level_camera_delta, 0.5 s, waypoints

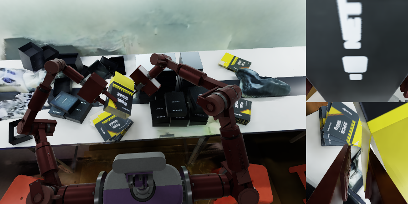R -119 840 663, -62 78 -3, -70 -54 47, 10. L -216 753 521, 74 59 -32, 63 -78 1, 58. Camera 1202, 0 82 57, 100 0 0

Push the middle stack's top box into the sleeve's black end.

R552454497501493507513 L500500500500500500497
